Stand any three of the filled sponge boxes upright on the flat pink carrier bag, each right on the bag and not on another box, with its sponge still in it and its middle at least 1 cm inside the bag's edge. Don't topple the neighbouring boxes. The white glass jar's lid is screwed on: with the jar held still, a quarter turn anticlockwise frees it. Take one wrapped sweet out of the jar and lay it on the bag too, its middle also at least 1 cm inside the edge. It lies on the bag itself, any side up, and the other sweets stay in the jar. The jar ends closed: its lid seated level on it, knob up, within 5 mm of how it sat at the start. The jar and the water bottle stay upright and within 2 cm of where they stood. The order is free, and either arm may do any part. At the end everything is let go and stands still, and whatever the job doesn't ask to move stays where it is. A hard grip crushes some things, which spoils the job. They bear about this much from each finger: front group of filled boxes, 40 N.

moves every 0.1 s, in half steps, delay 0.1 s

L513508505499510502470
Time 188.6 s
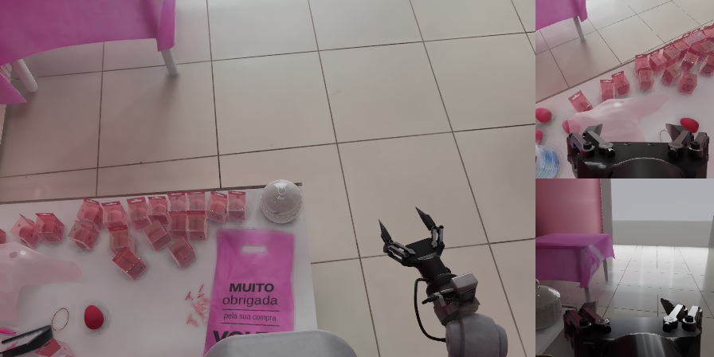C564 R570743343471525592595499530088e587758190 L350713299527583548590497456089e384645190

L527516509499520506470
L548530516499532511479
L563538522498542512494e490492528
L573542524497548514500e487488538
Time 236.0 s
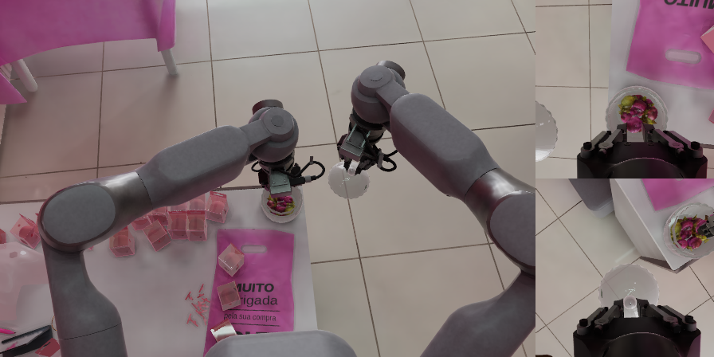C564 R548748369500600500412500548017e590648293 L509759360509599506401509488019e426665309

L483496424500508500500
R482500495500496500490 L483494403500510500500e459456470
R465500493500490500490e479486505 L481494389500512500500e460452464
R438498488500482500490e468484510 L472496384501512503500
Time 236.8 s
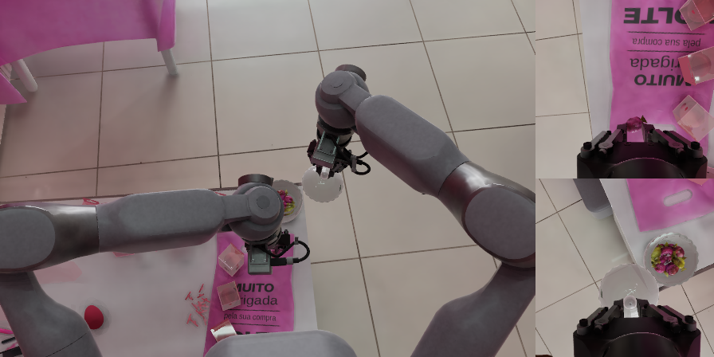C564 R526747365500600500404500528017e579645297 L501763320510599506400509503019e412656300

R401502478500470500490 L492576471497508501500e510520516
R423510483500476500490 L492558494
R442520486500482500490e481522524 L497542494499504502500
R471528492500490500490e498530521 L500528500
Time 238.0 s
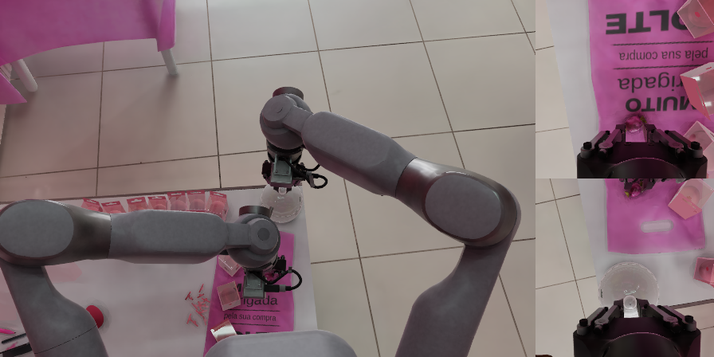C564 R508756362500600500400500509017e572651305 L500778317509599504401509507027e413663304

hold
hold
hold
hold
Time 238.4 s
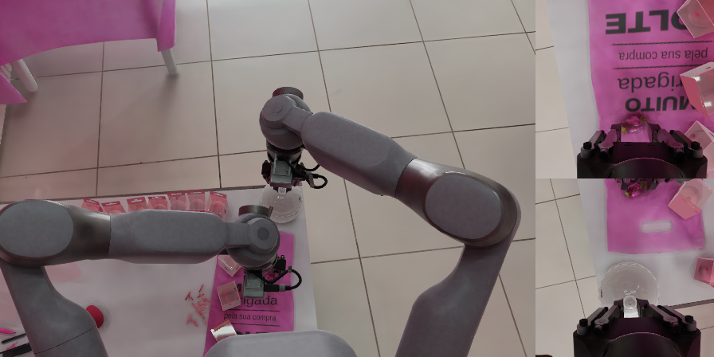C564 R508756362500600500400500509017e572651305 L500778317509600504401509508033e412663304

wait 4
R502500501500516500490 L500480500
R500500500500532500490 L500460500
R500500500498552499490 L504440502
R500500500498568499490 L502432501
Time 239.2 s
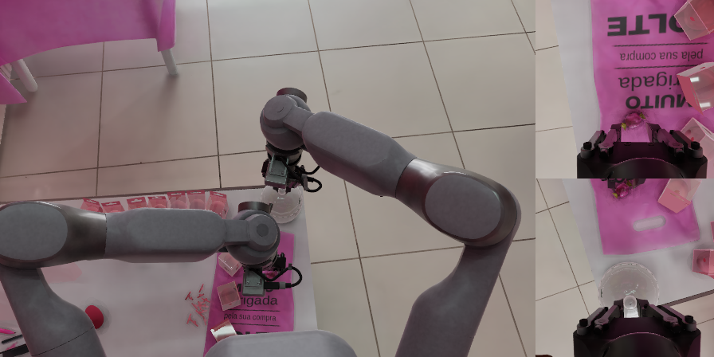C564 R508757361500600500404500526017e572651305 L500773317509600503401509507033e411661302

R502498501500578500490 L504428502
R502498501500586500490 L503430504
R502498501501586498490 L503430504
R502498501501584498490 L503428504e496454469
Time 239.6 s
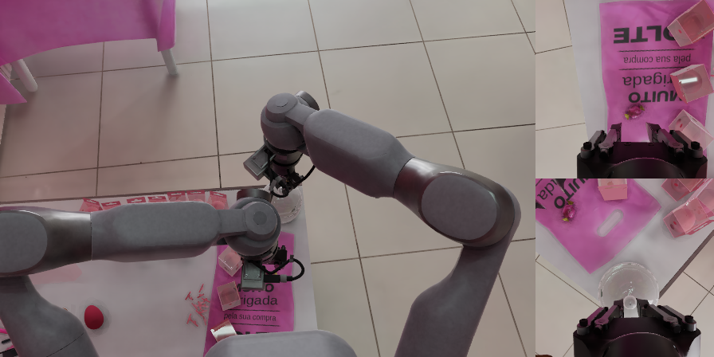C564 R508757361499600500436500577017e571649305 L500759316509600503401508507033e409654298

R500500500500580500490 L503440504e500456470
R501498503502578501490 L499454506
R501498503502568501490e480476490 L499478502
R497498501500556500490e424428469 L501492503
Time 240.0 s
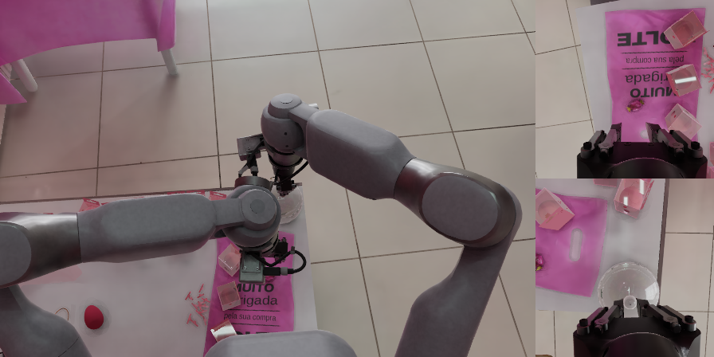C564 R507757361498600500498500600017e568646303 L500748317509599504401509507033e409648294

R505498503502540496490
R514498507503526495490
R512498508501514498490e467476485 Le504488493
R505498507e481488493 Le504488493
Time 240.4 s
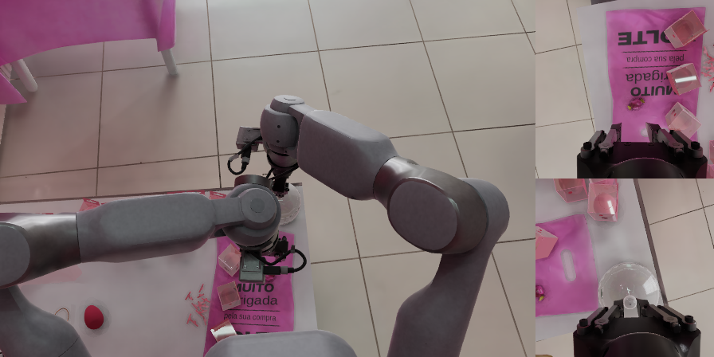C564 R507757360499600499518501598017e559638300 L500748317509599504401509507033e409647293

R507498508
R506498505
R504500505
R503498506
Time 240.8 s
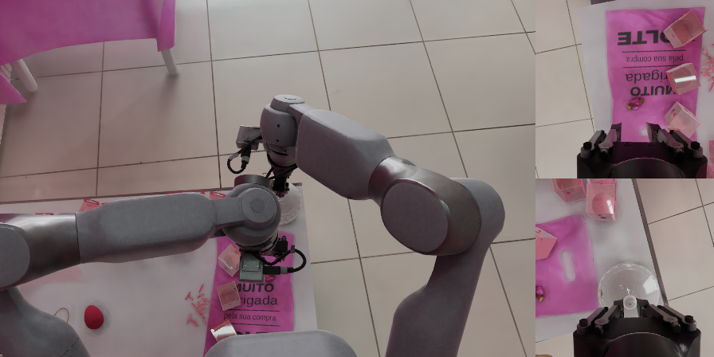C564 R507757360499600499519501598017e557637299 L500748317509600504401509507033e409646293

R503498504
hold
hold
hold
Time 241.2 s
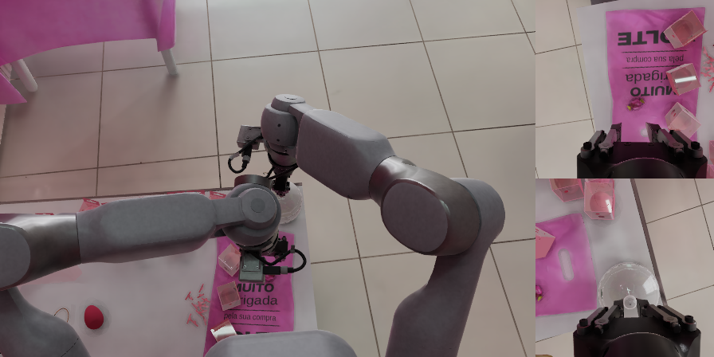C564 R508756361499600500519500598017e557637299 L500748317509600504401509508033e409646292

hold
R499500502501500498524
R500500500500500500524
R498500499500500500520
R498502499500500500506
R499502497
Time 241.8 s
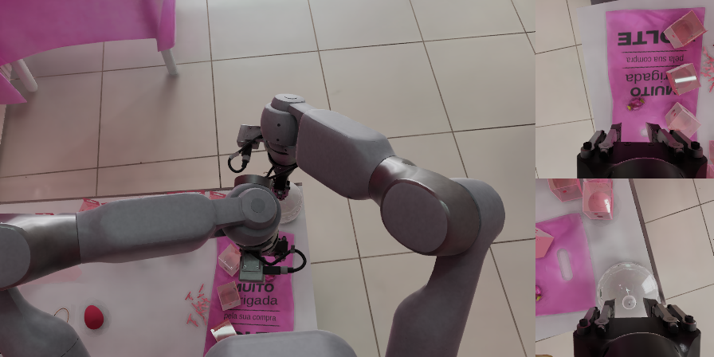C564 R508756361500600500519500598040e556636298 L500748317509600504401509508033e409646292

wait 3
R498482499
R500464500
R505436503
R511420506e475456458
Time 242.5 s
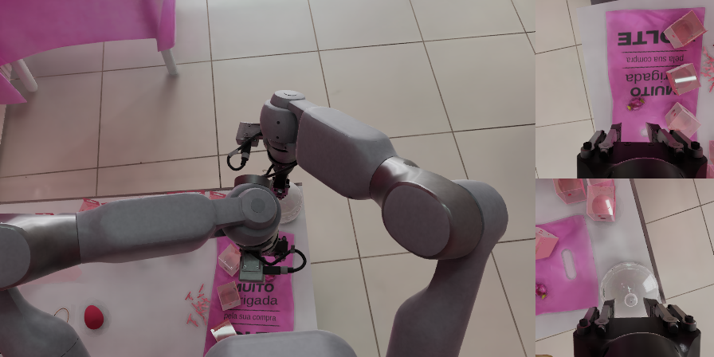C564 R508751360500600500519501598040e556634296 L500748317509600504401509508033e409646292

R520420510e477456454
R528426510
R528446508
R519460507
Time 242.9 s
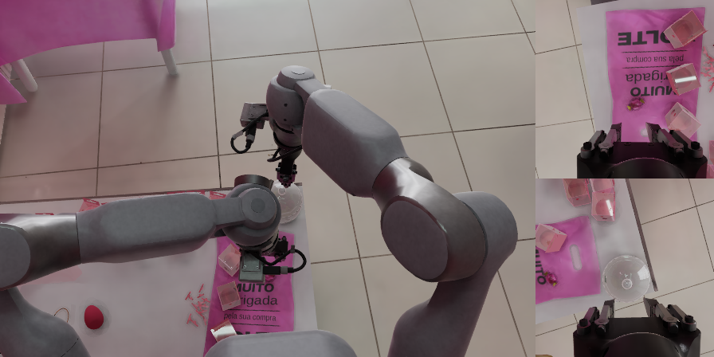C564 R511735361500600500519500598040e553627289 L500748317509600504401509508033e409646292

R510482503
R505494503e492494494
R504500500e491496495
hold
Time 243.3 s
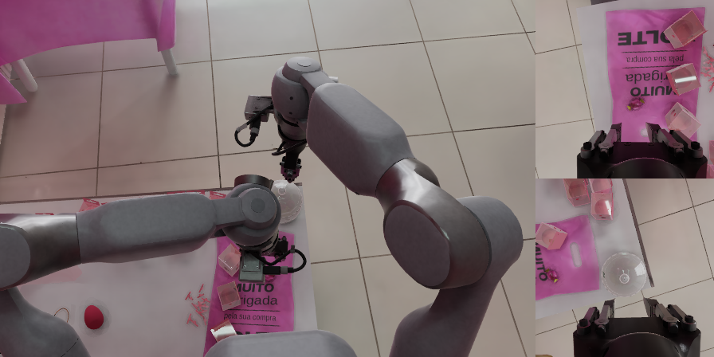C564 R512733362500600500519500598040e553626287 L500748317509600504401509508033e409646292

hold
hold
hold
hold
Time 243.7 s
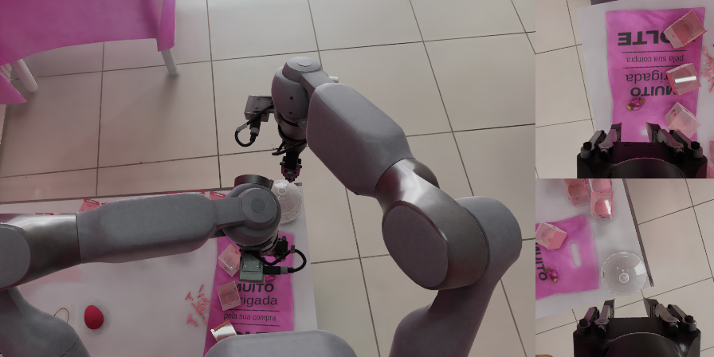C564 R513733362500600500519500598040e553626287 L500748317509600504401509508033e409646292

hold
hold
hold
hold
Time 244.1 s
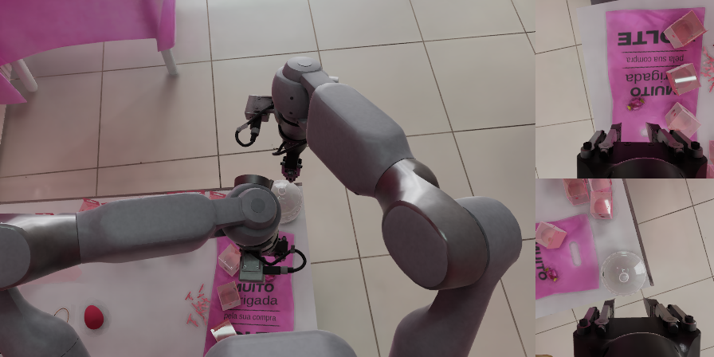C564 R513733362500600500519500598040e553625287 L500748317509600504401509508033e409646292

hold
hold
hold
hold
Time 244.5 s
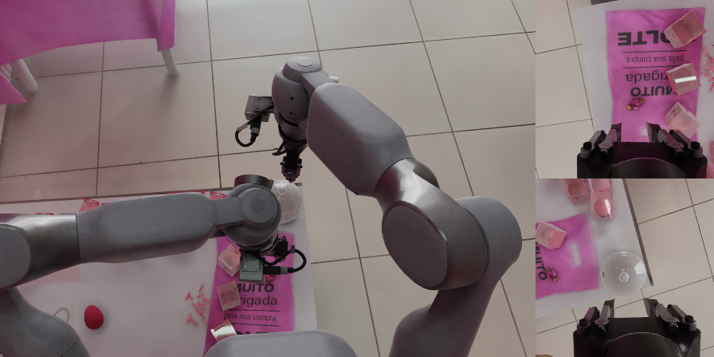C564 R513733362500600500519500598040e553625287 L500748317509600504401509508033e409646292

done
